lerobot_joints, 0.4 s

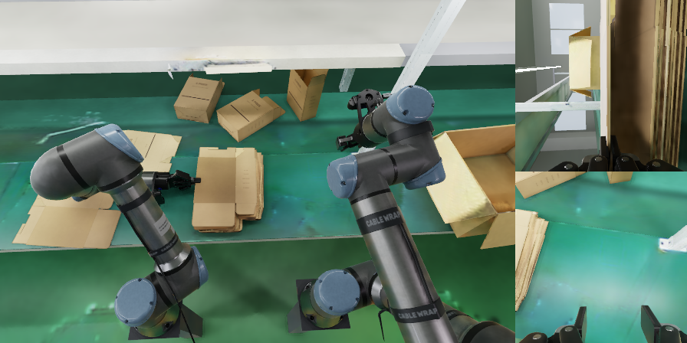R joints -76 -56 -110 -80 86 4, 367 -348 414, 40 2 -92, 15 -99 4, 52. L joints -57 -127 -110 -117 34 -95, 471 165 73, -1 -100 -6, 0 6 -100, 5. Camera -143 -39 1076, 54 -4 -84, -5 -100 1
{"right_j1.pos": -76.2, "right_j2.pos": -55.8, "right_j3.pos": -110.5, "right_j4.pos": -80.5, "right_j5.pos": 85.9, "right_j6.pos": 3.8, "right_grip.pos": 60, "left_j1.pos": -56.6, "left_j2.pos": -127.3, "left_j3.pos": -109.9, "left_j4.pos": -117.3, "left_j5.pos": 33.9, "left_j6.pos": -95.0, "left_grip.pos": 6}

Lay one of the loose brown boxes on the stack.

{"right_j1.pos": -73.1, "right_j2.pos": -53.4, "right_j3.pos": -111.6, "right_j4.pos": -78.3, "right_j5.pos": 82.5, "right_j6.pos": 15.5, "right_grip.pos": 60, "left_j1.pos": -56.6, "left_j2.pos": -127.4, "left_j3.pos": -110.1, "left_j4.pos": -116.9, "left_j5.pos": 33.8, "left_j6.pos": -95.2, "left_grip.pos": 0}
